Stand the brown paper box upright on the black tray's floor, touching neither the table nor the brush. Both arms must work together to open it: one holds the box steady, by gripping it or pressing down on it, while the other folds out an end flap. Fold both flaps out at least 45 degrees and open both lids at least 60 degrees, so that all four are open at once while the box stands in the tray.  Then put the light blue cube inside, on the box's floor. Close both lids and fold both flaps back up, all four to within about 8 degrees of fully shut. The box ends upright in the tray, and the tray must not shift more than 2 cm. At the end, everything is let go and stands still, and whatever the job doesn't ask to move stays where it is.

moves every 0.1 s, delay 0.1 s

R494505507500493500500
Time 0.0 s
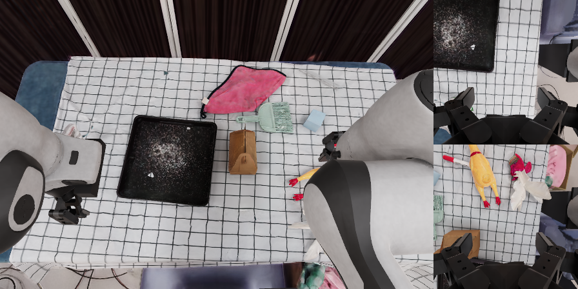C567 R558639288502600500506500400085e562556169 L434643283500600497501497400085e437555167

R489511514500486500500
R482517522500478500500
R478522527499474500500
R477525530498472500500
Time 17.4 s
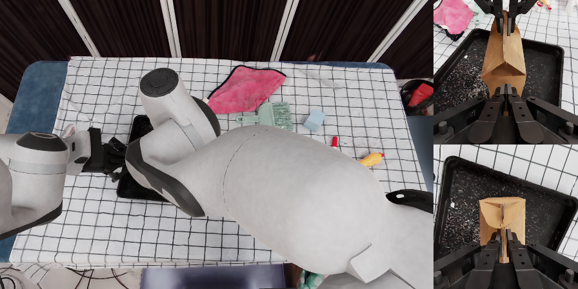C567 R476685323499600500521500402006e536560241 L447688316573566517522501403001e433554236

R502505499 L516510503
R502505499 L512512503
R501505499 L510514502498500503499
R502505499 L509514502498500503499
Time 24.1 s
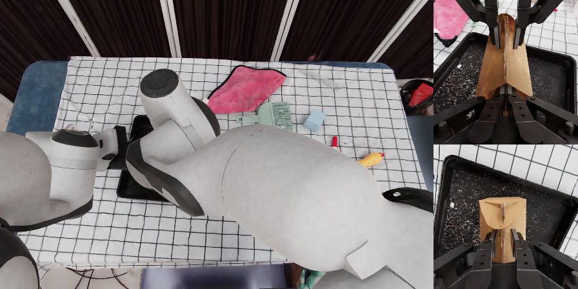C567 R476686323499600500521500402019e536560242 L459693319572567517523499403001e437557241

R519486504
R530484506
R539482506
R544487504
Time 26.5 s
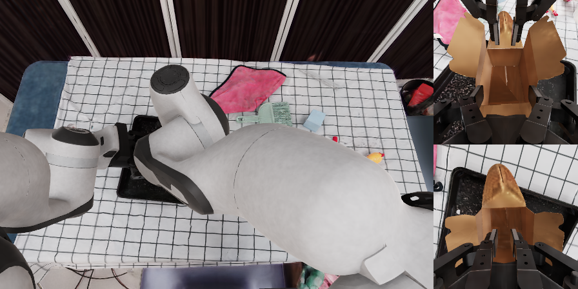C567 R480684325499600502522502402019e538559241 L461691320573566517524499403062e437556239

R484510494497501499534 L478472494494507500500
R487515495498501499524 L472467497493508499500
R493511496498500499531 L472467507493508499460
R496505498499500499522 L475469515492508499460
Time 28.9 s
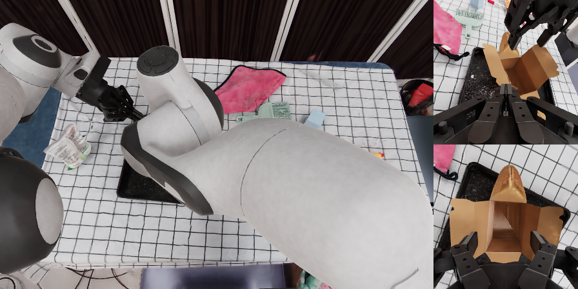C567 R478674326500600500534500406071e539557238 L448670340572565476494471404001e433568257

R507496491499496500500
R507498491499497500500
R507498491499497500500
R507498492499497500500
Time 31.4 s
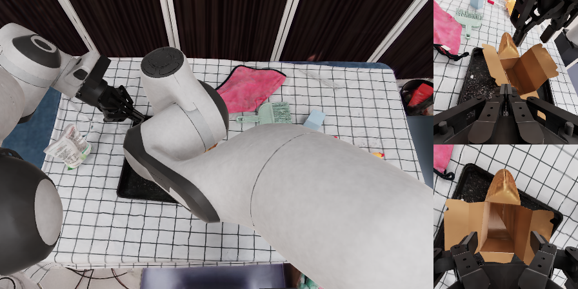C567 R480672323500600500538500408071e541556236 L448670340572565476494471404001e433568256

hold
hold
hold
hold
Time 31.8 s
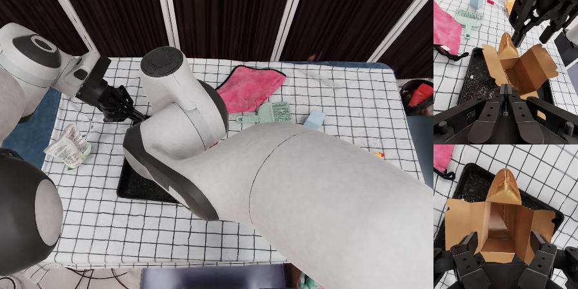C567 R480672324500600500538500408071e541556236 L448669340572565476494471404001e433568256

hold
R511500503500498500500
R522501507500496500500
R535501511500494500500
R544502512500493500500
R547502511500493500500
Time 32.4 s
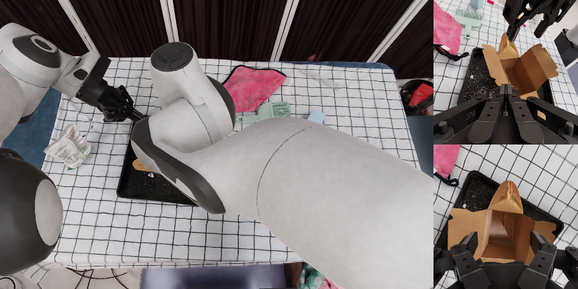C567 R485672327500600500542499409071e542556237 L448669340572565476494471404001e433568256

R548501509500492501500
R547500508500492501500
R547499507501492501500
R534497502502494501500
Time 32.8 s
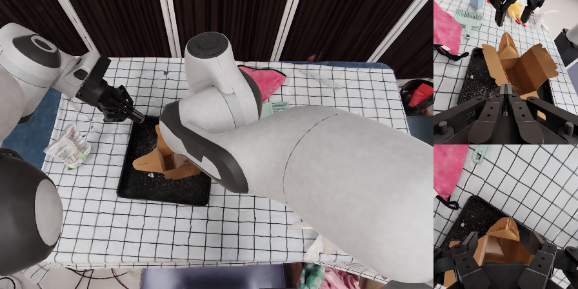C567 R500674333501600498549498413071e545556239 L448669340572565476494471404001e433568256

R533497502502493501500
R535497502502493501500
R541497505502492501500
R533497502502494501500
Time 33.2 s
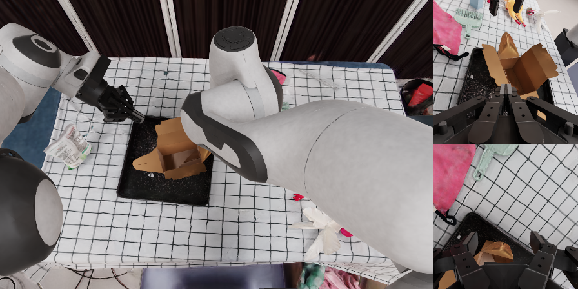C567 R509674336501600498554498416071e548556239 L448669340572565476494471404001e433568256

R535498503502494501500
R536498504502493501500
R540498506502492501500
R532498503502494501500
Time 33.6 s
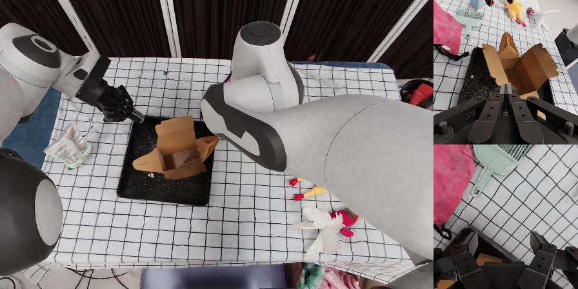C567 R522675340500600498561498420071e551555240 L448670340572565476494471404001e433568256

R533498504502494501500
R534499505501493501500
R539500508501492501500
R531500506501494500500
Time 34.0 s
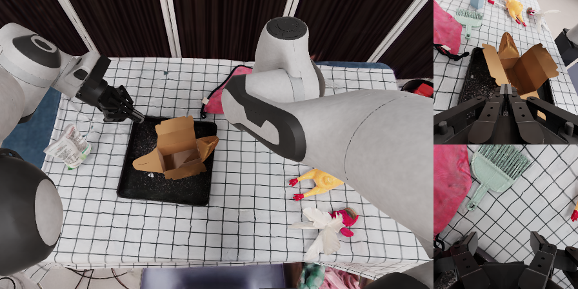C567 R533675343500600498566498425071e553555241 L448670340572565476494471404001e433568256

R533501508501494500500
R533501511501493500500
R538502514501492500500
R529502512501494500500
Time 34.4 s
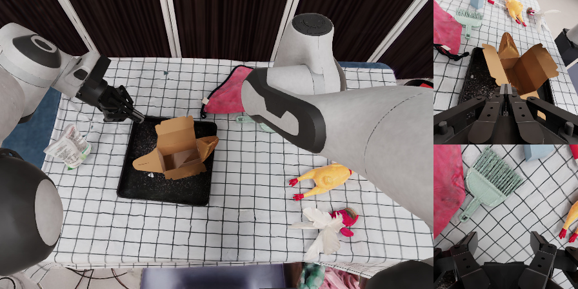C567 R544675345500600498571499430071e556556241 L448670340572565476494471404001e433568256

R532503513501494500500
R533503514501493501500
R538503516501492501500
R530503513501494500500
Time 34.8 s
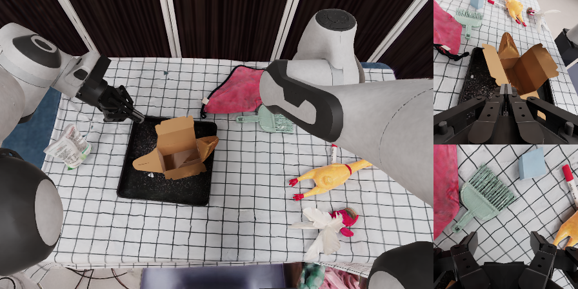C567 R555675349500600499576499435071e558557243 L448670340572565476494471404001e433568256

R532503514500494500500
R533503515500493500500
R533503515500493500500
R537507515500493500500
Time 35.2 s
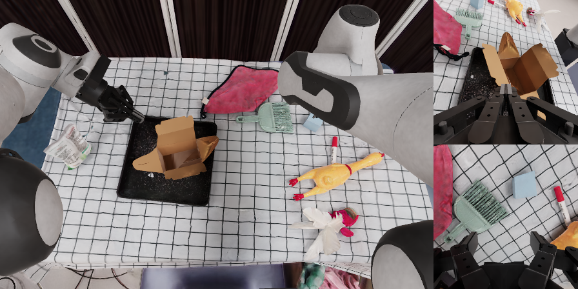C567 R564676352500600499579500439071e560558246 L448670340572565476494471404001e433568256

R539512515499492500500
R529511512499494500500
R525520511499496500500
R521527511499497500500
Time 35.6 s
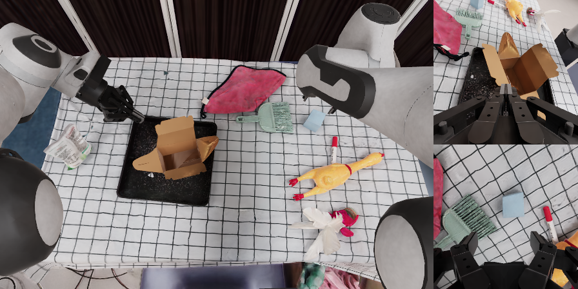C567 R577678356500600500584499445071e563561251 L448670340572565476494471404001e433568256

R515526509
R512529509
R508528508
R505526508
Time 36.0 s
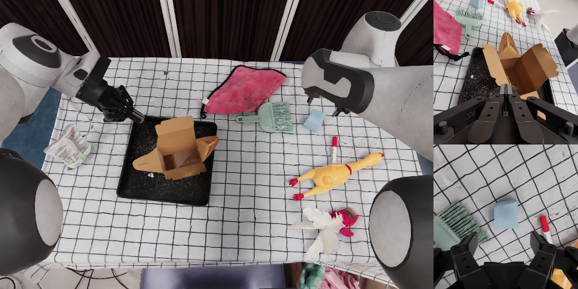C567 R582686357500600498585499447071e565565256 L448670340572565476494471404001e433568256

R503522507
R502517506
R502513506
R501511505
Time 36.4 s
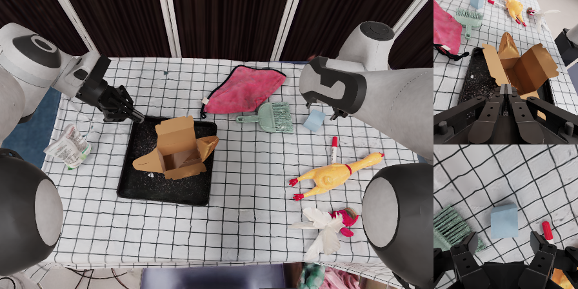C567 R584693358500600497585498447071e566568259 L448670340572565476494471404001e433568256

R501510505
R501510505
R500510505
R500509505
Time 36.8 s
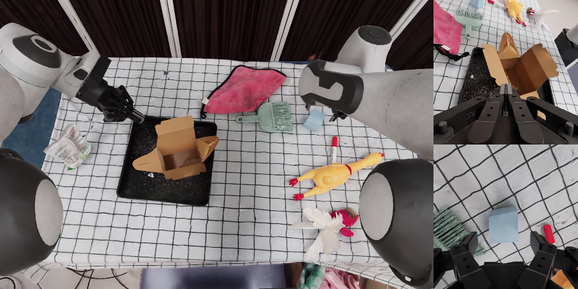C567 R584696358501600497585498447071e566569261 L448670340572565476494471404001e433568256

R500507504
R499504504
R499501504
R498500504
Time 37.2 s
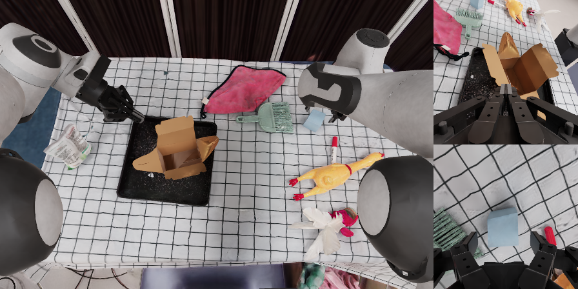C567 R585698358501600497585498447071e566570262 L448670340572565476494471404001e433568256

R498500504
R498500503
R498501502
R499501501
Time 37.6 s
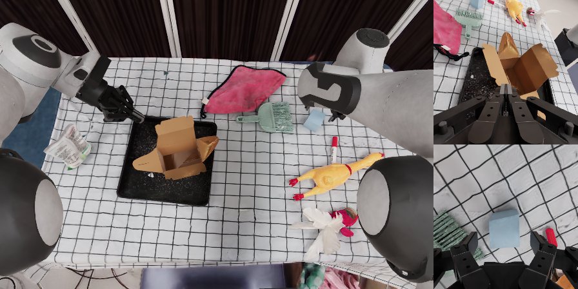C567 R584698359501600499585499447071e566570262 L448670340572565476494471404001e433568256

hold
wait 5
R500506500
R501512500500499500500
R501517500
